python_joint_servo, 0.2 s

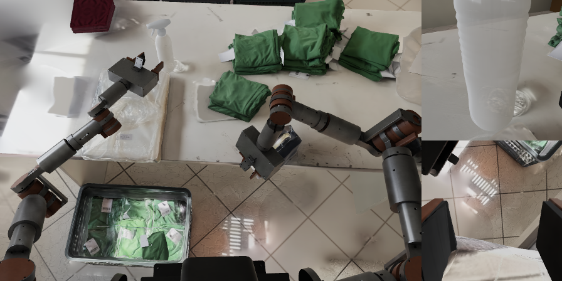R joints -10 68 25 -88 90 101 -48, 377 -131 50, -13 18 -98, 82 58 0, 42. L joints -131 -65 136 -87 -4 29 -43, 770 195 121, 83 -52 -21, -53 -85 0, 72. Camera -1 18 1033, 44 -3 -90, -3 -100 1
right.servo_j([-0.176, 1.186, 0.443, -1.538, 1.567, 1.762, -0.839])
right.gripper.move(0.042)
left.servo_j([-2.289, -1.129, 2.375, -1.514, -0.068, 0.509, -0.754])
left.gripper.move(0.072)

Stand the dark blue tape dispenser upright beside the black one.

right.servo_j([-0.195, 1.181, 0.429, -1.551, 1.548, 1.741, -0.856])
